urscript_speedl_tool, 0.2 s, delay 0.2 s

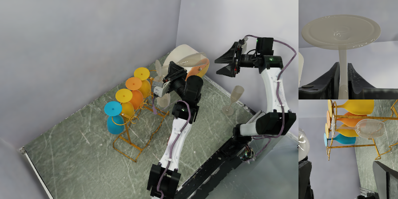R 312 758 705, -90 27 34, 32 94 10, 80. L 85 689 641, -57 -2 82, 7 -100 2, 9. Camera 1153, 0 82 57, 100 0 0

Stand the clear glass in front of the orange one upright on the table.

speedl(in_tool([0.004, -0.036, 0.026, 0.17, -0.04, 0.20]), a=5) # right
rq_move(21) # right
speedl(in_tool([0.000, 0.000, 0.000, 0.02, 0.00, 0.00]), a=5) # left
rq_move(255) # left
